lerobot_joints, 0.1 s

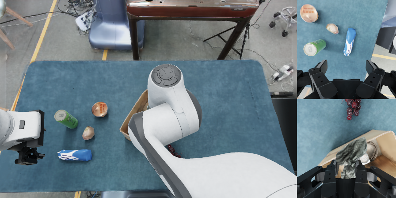R joints 8 -2 15 -136 -2 134 125, 460 -60 214, 3 -2 -100, -56 82 -4, 29. L joints -17 -45 28 -154 21 111 27, 324 334 304, 0 1 -100, -97 -23 0, 77. Camera 245 -16 875, 39 0 -92, 3 -100 1
{"right_j1.pos": 7.7, "right_j2.pos": -2.4, "right_j3.pos": 15.3, "right_j4.pos": -135.8, "right_j5.pos": -2.0, "right_j6.pos": 134.4, "right_j7.pos": 125.1, "right_grip.pos": 34, "left_j1.pos": -17.3, "left_j2.pos": -44.8, "left_j3.pos": 27.8, "left_j4.pos": -153.6, "left_j5.pos": 21.4, "left_j6.pos": 111.0, "left_j7.pos": 27.2, "left_grip.pos": 91}

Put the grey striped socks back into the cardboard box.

{"right_j1.pos": 10.3, "right_j2.pos": 0.8, "right_j3.pos": 18.2, "right_j4.pos": -129.9, "right_j5.pos": -0.4, "right_j6.pos": 130.6, "right_j7.pos": 142.2, "right_grip.pos": 0, "left_j1.pos": -17.3, "left_j2.pos": -44.8, "left_j3.pos": 27.8, "left_j4.pos": -153.6, "left_j5.pos": 21.4, "left_j6.pos": 111.0, "left_j7.pos": 27.2, "left_grip.pos": 91}
